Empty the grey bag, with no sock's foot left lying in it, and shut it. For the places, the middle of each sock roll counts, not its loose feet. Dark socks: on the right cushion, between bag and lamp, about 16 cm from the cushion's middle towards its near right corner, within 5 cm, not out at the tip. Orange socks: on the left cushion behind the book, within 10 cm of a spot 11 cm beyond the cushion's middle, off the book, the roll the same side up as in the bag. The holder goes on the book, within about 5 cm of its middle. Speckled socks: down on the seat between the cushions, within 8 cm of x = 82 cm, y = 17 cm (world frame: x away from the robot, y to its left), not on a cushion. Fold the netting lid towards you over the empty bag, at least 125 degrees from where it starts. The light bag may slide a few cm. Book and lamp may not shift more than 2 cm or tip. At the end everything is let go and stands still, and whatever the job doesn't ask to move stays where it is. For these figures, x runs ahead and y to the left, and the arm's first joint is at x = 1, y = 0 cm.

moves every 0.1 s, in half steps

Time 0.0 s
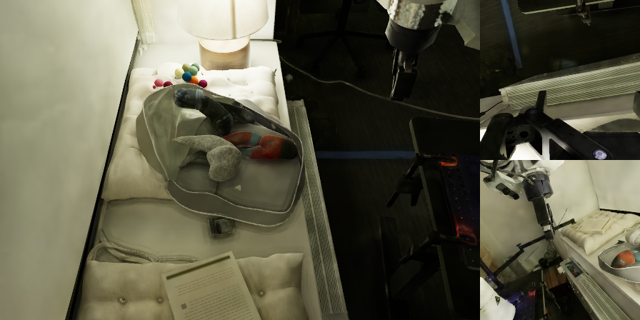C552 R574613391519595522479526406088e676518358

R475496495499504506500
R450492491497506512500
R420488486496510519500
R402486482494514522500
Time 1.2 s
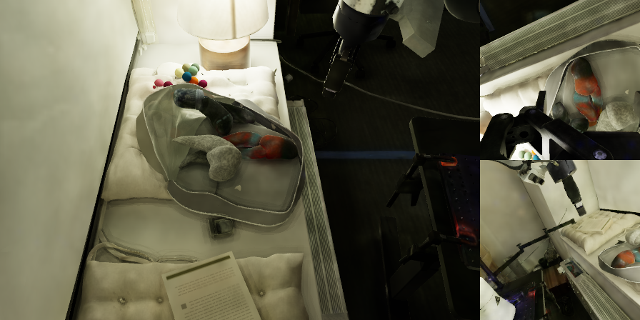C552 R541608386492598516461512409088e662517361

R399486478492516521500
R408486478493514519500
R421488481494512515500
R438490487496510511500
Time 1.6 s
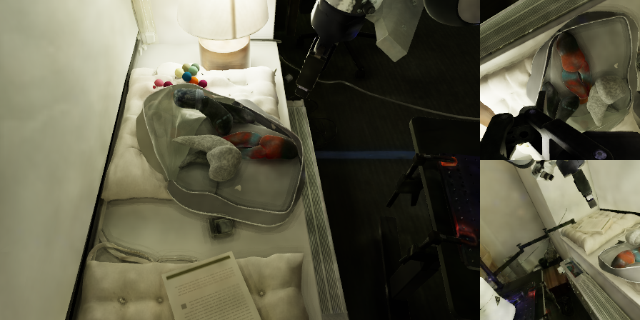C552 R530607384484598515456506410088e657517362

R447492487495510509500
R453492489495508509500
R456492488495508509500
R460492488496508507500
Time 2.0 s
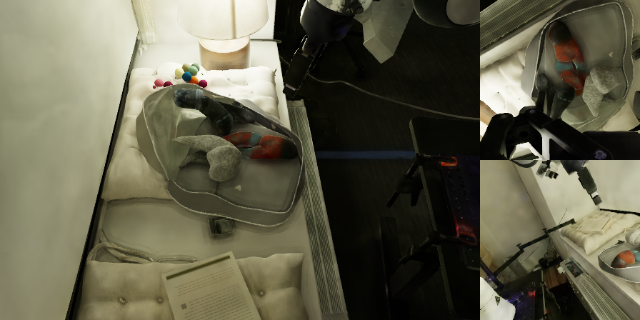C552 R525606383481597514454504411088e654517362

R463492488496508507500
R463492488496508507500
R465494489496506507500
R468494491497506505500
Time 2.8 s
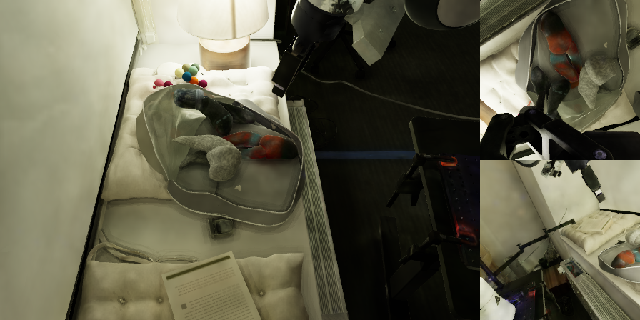C552 R521606382478597514452501412088e652517363

R485494494
R488496493
R491498495
R495500497
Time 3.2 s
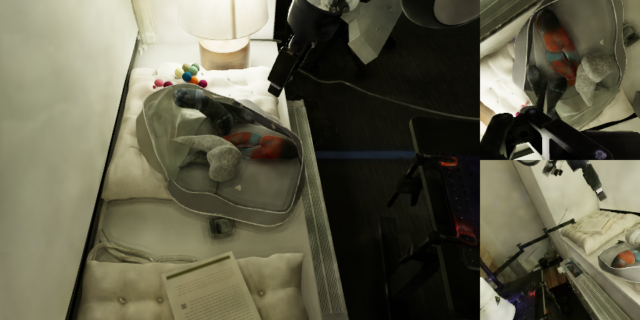C552 R519605381477597513451500413088e651517363

hold
hold
hold
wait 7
R495514488501510498500
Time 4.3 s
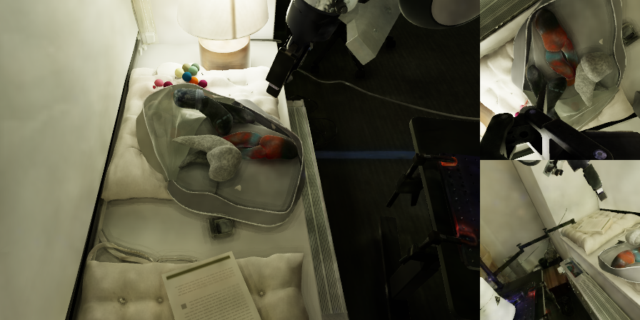C552 R519605381477597513450499413088e650517363

R485530477501518498500
R474550461499528497500
R464566455501534498500
R463560464501530498500
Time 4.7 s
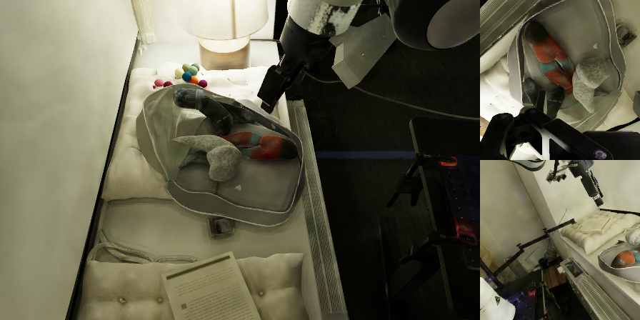C552 R517612375480597514439499421088e646518363

R456562465503532499494
R450564466503534499494
R453554470503530502495
R451560464502532501500
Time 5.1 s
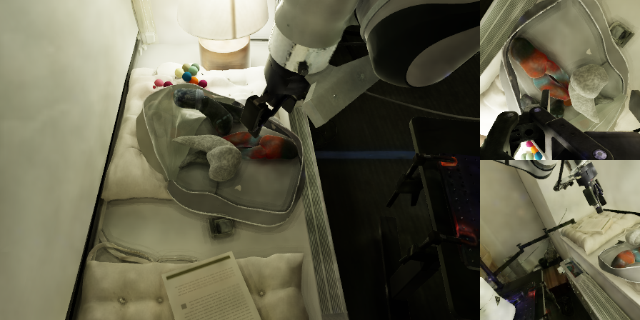C552 R513620369484597516427499432082e637521363

R449564461502534501500
R454554468503530499500
R451560464503532499488
R451564462503536499488
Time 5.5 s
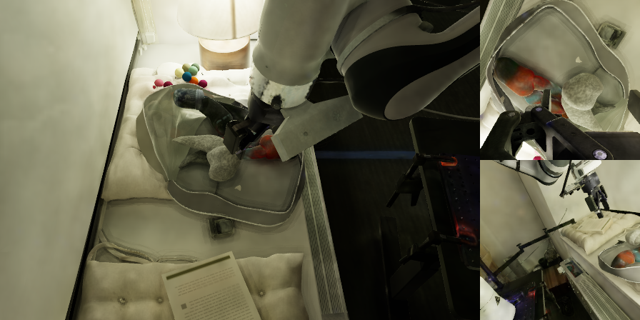C552 R507629362486598517416498445075e628524363

R458554468504532498491
R458560466504532498500
R456562465504534498500
R461552472504530498500
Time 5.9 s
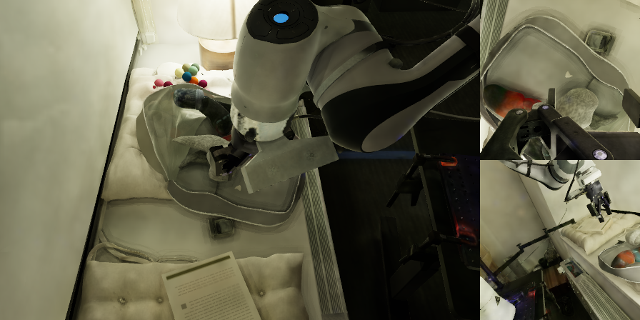C552 R502638355490598518408498460071e618529362

R458558468505534496500
R455562466505536496500
R458554473505532496500
R457564475504534498500
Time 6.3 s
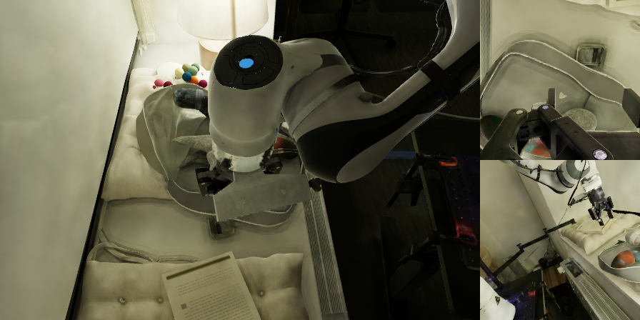C552 R498646349494598518403499476071e610536360

R458572477504538498500
R466560487505530499500
R469566493505520499500
R474566501505512499500
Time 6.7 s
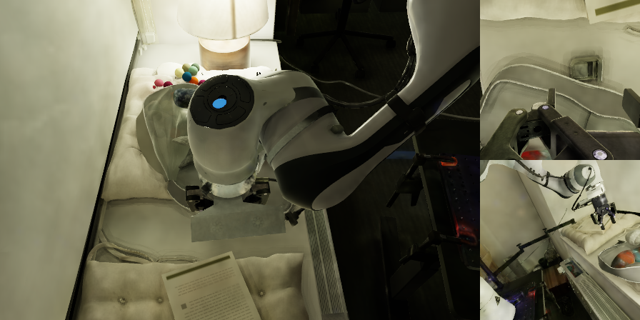C552 R494656345498598519400500490071e602543358

R478562506505508499500
R479558508505506499500
R479540508
R481534509
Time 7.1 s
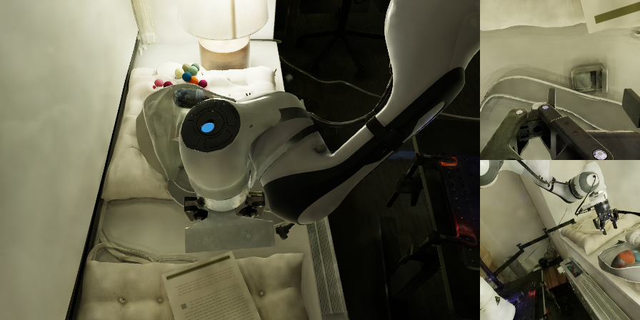C552 R494664345501598519400502494071e598547358

R482528510
R484526511504498505500
R484524511504498505500
R486524512504498505500
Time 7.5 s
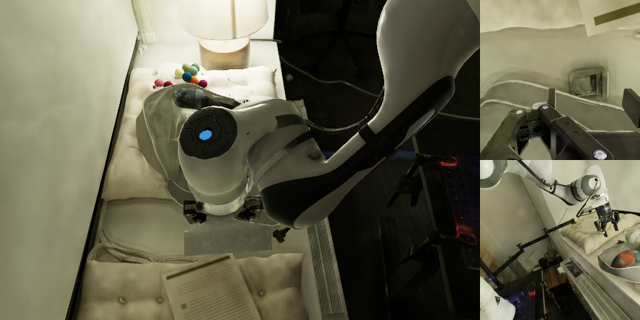C552 R493667345501598519400502494071e597549358

R486524512504498505500
R487524513504498505500
R488520512505498503500
R489514510
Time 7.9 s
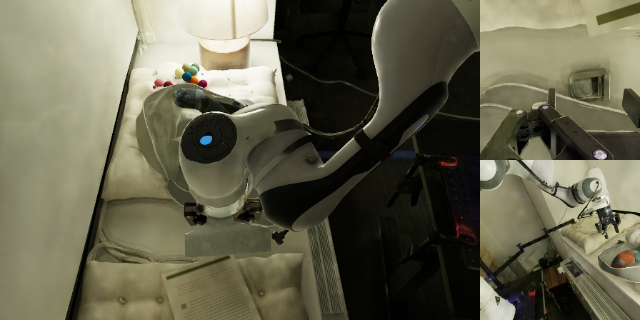C552 R493670346501598519400502494071e596551358

R488508509
R486504508504498505500
R486502508504498505500
R490504506
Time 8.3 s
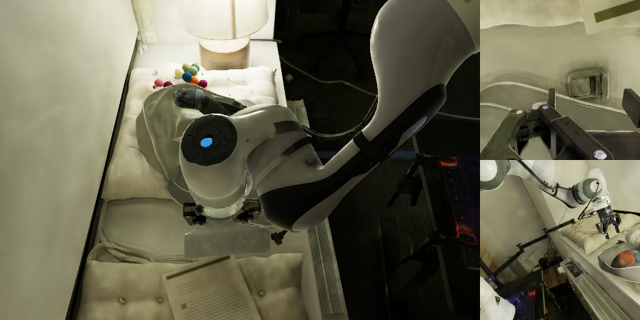C552 R492671347500598520400501494071e595551357

R494504503
R496502502
hold
hold
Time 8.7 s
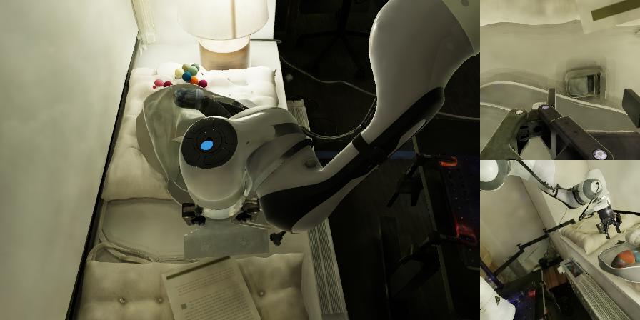C552 R491671347499598521400500493071e595552357

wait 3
R501514503
R500530507
R498544511
R499552513
R499556513
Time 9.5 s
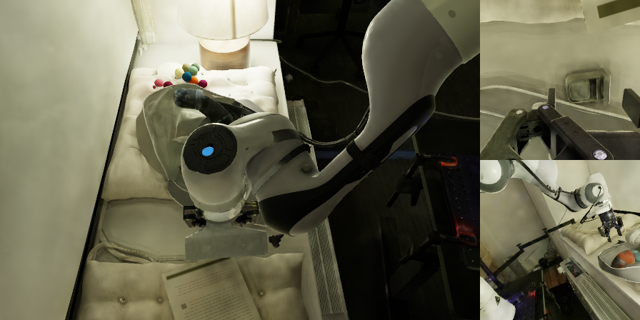C552 R491677349499598521400500493071e593554357

R497556512
R497546510
R496538507
R495526504
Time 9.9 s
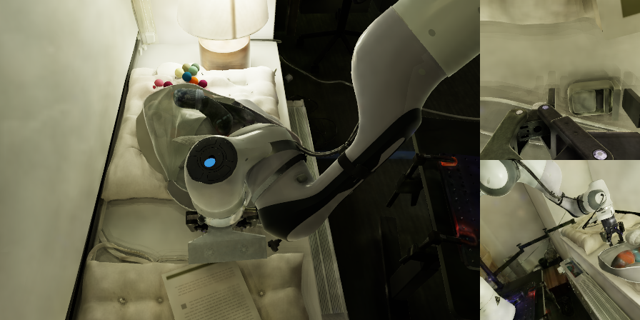C552 R491684350499598521400500493071e591557358

R495516504
R496510502
R496506502
R497504501
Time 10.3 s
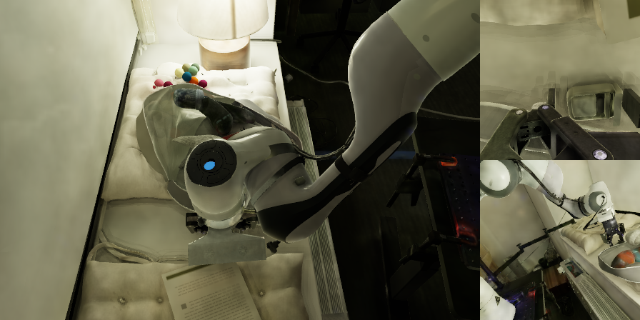C552 R491685350499598521400500493071e591559358

hold
R499502502500498500460
R499502502500498500460
R499502502500500500460
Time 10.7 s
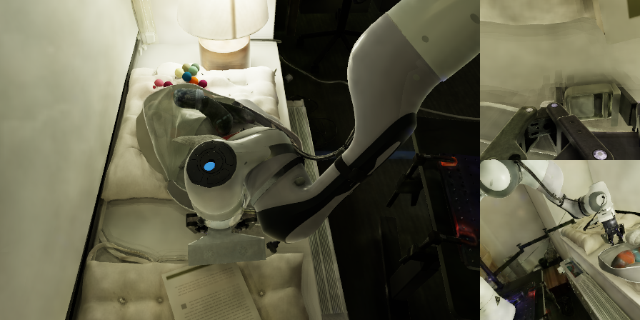C552 R491685350499598521400500493056e591559358

R500502500500500500460
R500502500498500499460
R500502500498500499460
R500502500498500499460
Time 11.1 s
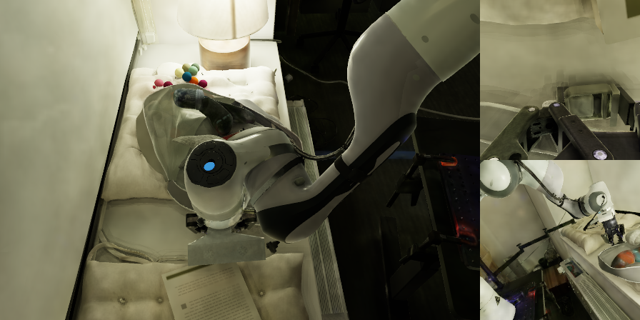C552 R491685351499598521400500493054e591559358

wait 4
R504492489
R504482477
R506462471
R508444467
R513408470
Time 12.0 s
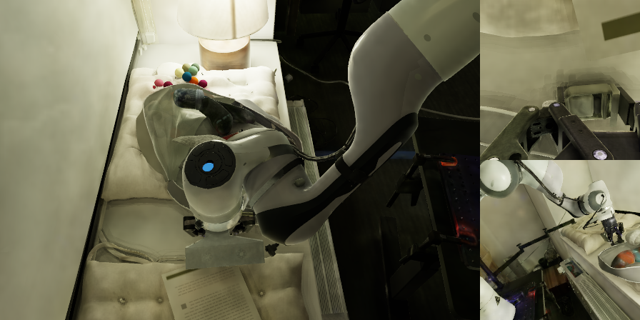C552 R489683347497598520400499492054e591558357

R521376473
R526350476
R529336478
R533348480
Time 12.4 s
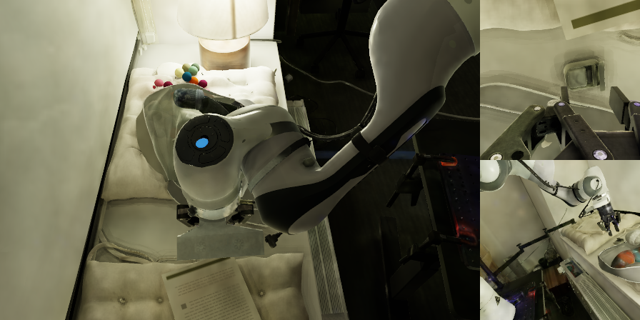C552 R488665345497598520400498493043e595551357

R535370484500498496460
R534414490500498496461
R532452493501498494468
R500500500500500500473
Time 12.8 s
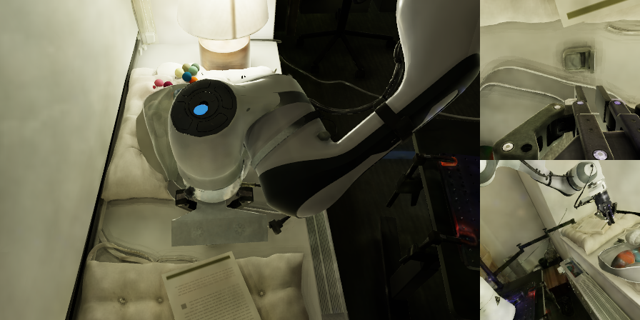C552 R489653343496598521400497494012e600546357

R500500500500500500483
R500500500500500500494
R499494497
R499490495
